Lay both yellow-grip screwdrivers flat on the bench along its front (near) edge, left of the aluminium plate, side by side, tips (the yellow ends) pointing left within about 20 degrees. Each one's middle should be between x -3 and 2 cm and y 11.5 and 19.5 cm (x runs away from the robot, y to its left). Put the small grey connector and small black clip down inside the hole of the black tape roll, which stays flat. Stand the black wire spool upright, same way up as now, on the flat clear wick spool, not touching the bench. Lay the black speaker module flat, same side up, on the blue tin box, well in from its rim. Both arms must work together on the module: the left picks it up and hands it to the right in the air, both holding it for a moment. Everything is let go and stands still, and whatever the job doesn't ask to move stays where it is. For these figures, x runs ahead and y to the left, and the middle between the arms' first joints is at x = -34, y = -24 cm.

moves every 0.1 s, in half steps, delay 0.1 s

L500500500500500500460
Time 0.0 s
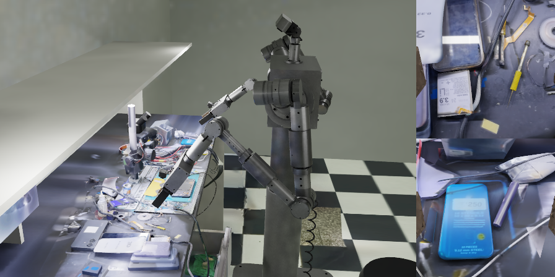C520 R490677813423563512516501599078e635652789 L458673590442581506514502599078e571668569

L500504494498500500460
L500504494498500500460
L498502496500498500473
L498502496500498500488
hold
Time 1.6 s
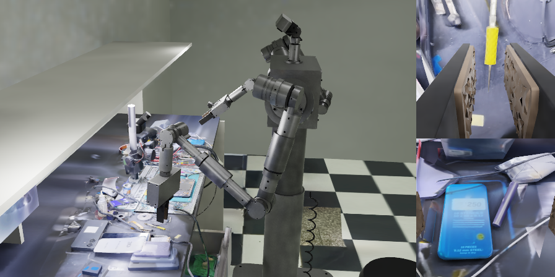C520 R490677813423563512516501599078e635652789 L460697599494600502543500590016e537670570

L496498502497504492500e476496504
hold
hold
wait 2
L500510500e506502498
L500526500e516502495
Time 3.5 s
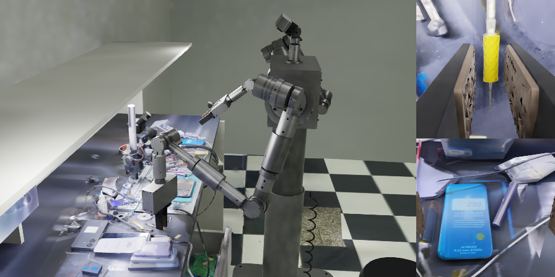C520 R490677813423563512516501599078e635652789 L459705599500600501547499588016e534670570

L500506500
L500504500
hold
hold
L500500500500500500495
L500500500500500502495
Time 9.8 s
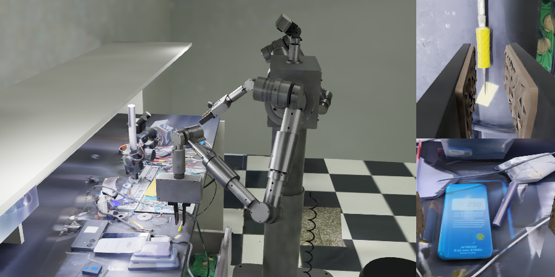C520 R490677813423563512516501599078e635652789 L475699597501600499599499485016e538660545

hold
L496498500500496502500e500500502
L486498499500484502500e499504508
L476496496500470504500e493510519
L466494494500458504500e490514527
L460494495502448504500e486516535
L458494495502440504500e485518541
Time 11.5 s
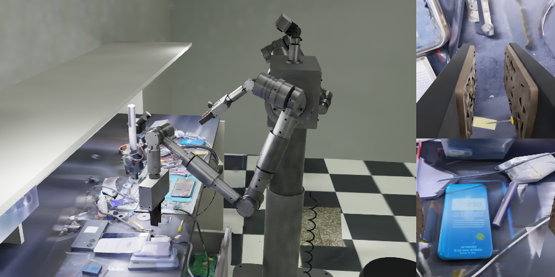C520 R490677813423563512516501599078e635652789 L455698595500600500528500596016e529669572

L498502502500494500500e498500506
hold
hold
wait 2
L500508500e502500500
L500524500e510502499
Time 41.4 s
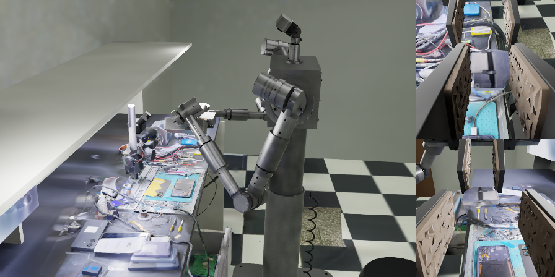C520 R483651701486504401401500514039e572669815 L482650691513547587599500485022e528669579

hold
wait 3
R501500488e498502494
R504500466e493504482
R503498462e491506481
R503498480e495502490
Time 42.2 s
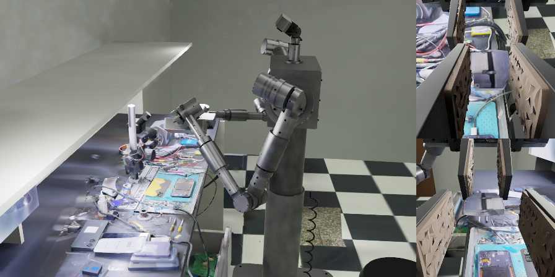C520 R483651696486504401401500514039e571669814 L482650691513547587599500485022e528669579

R502500496
hold
hold
hold
R500500500500500500490
R500500500500500500490
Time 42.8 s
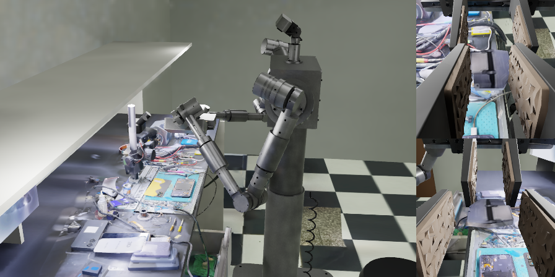C520 R483651694486504401401500514036e570670813 L482650691513547587599500485022e528669579

R500500500500500500494
hold
hold
hold
R500500500500500500490
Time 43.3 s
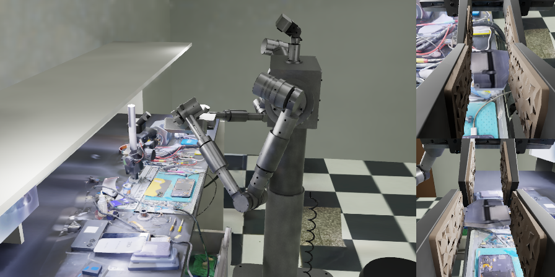C520 R483651694486504401401500514027e570670813 L482650691513547587599500485022e528669579

R500500500500500500490
R500500500500500500492
R500500500500500500492
R500500500500500500492
R500500500
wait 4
L500502500500500500514
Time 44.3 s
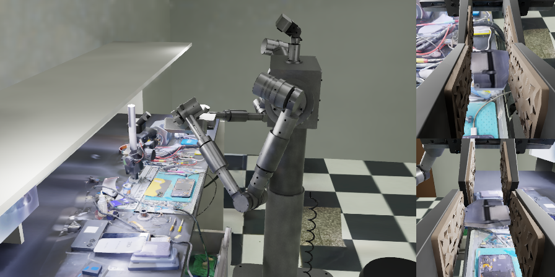C520 R483651694486504401401500514026e570670813 L482650691513547587599500485021e528669579

L500502500500500500513
L500500500500500500505
hold
L500494498
L500486496
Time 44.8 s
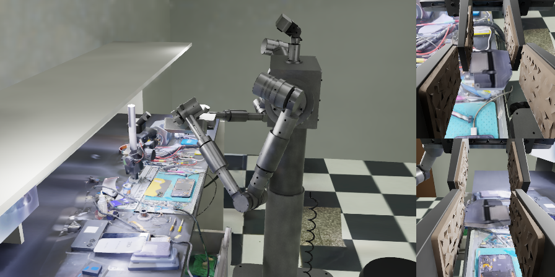C520 R483651694486504401401500514026e570670813 L482650691513547587599500485035e528669579

L498482494
L498480494
L500482494
L500484494
L500488496500500500480
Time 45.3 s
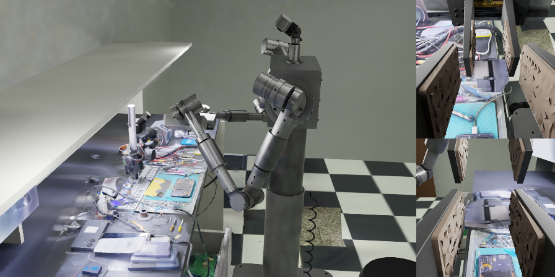C520 R483651694486504401401500514026e570670813 L482645689513547587599500485035e525669579

L500490498500500500480
L500494498500500500493
hold
hold
hold
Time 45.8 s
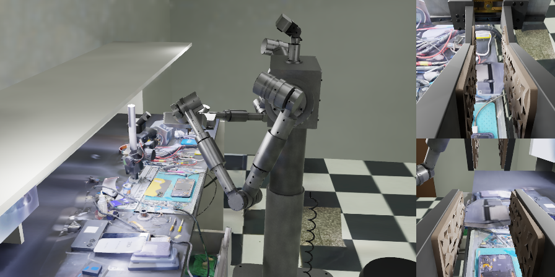C520 R483651694486504401401500514026e571670813 L482644688513547587599500485015e524668579

R492498507500502500490e504502498
R476498528498510500490e519504489
R454500557496520500490e539506481
R438508590498528500490e556508472
R430522621500536500490e568506463
R428538655502544498490e579504456
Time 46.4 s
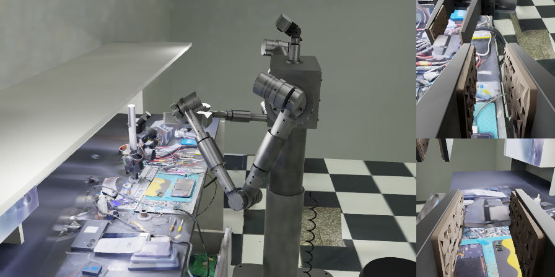C520 R472652710469502405405500531026e579671808 L482644688513547587599500485015e524668579

R440560685506548494490e585498452
R458580713509552489490e587492450
R485594726513552487490e583488450
R520606729515550483490e581482448
R549606715517546481490e571480453
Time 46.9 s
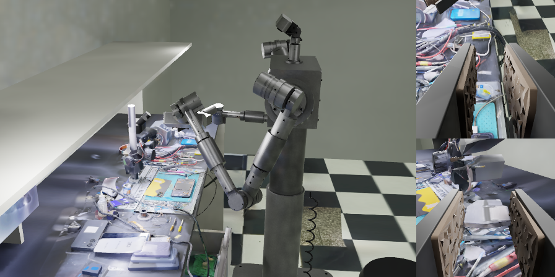C520 R462671763431514429428501570026e601669796 L482644688513547587599500485015e524668579

R568598698517542479490e563478458
R575584663515534481490e552480464
R570564621511526485490e538484473
R545536571505516490490e523490482
R518514527502506496490e508496493
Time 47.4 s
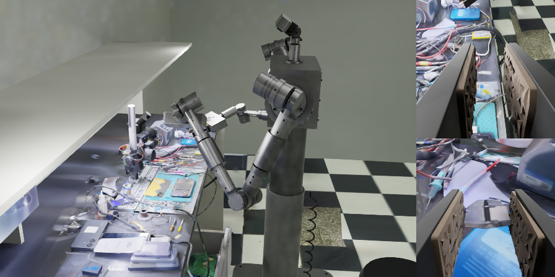C520 R478693806417534456454500589026e614665787 L482644688513547587599500485015e524668579

R502502504
hold
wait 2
R502512500
R502524500
R500516500
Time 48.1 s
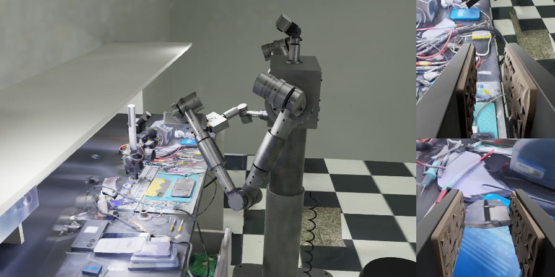C520 R480695808416534457455500589026e615664785 L482644688513547587599500485015e524668579

R500512500
R500518500
R500516500
R500510500
R500506500
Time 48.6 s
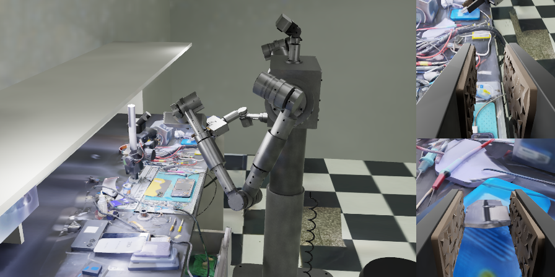C520 R480699808416534457455500589026e614665785 L482644688513547587599500485015e524668579

R500504500
hold
hold
R498500500502500500514
R498500500502500500510
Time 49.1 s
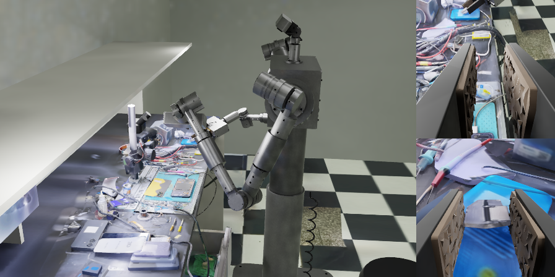C520 R480700808416535457455500589030e614665785 L482644688513547587599500485015e524668579

hold
hold
R504488502
R508476503
R512462505
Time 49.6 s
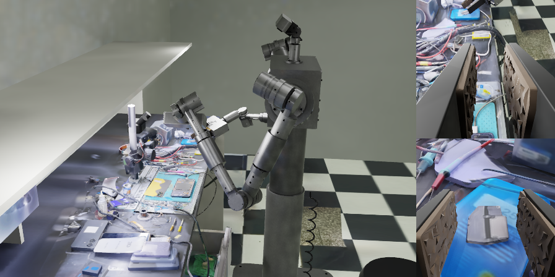C520 R480698808416535458455500589036e615664785 L482644688513547587599500485015e524668579

R515454509
R517450509
R517452509
R508474505
R502494502
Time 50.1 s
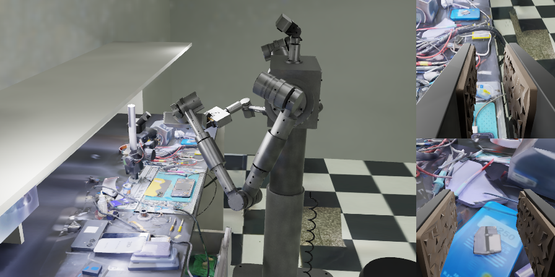C520 R483687810416534458455500589036e619663786 L482644688513547587599500485015e523668579

hold
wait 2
L486520495494498500500e494498498
L450570475474494500500e478492498
L406628444450488499500e456482495
L371660403432480501500e439474492
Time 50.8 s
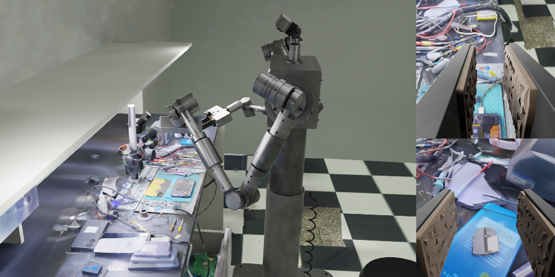C520 R484686810416534458455500589036e619663787 L474654684510559580599498489015e520667579

L354666358420474499500e431468491
L358640323418472496500e427462491
L370602302420470495500e429458493
L395560311428470497500e439460494
L427528347444474496500e452466495
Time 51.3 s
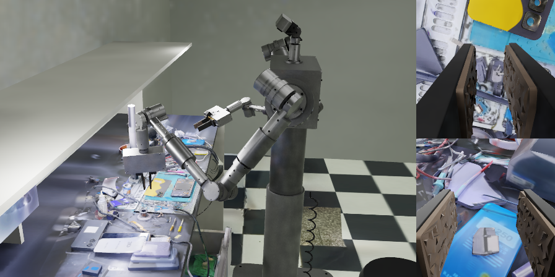C520 R484686810416534458455500589036e619663787 L439691641500598521599496517015e503658577

L460506409470484496500e472480498
L484500465490494499500e490492499
L498500494
hold
hold
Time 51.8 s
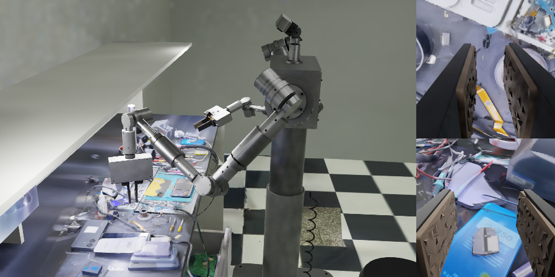C520 R484686810416534458455500589036e619663787 L431693624501600500596499527015e497654576

hold
L498504500498508500500e500498498
L498514500500524500500e499498490
L498526498500542500500e503498480
L498536496500554502500e502496476
L498538494500554500500e504496476
L499534492498546498500e501494480
